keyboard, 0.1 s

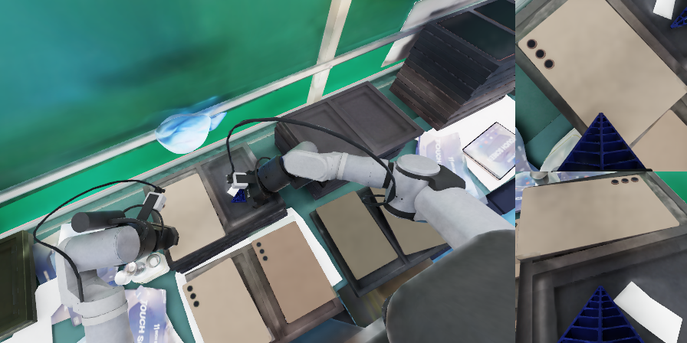R -78 769 283, -74 65 -20, -22 5 97, 0. L -249 717 171, 15 91 38, 97 -6 -22, 0. Camera 868, 0 89 45, 100 0 0

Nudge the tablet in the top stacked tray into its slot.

L> d22 r1 s11 q1
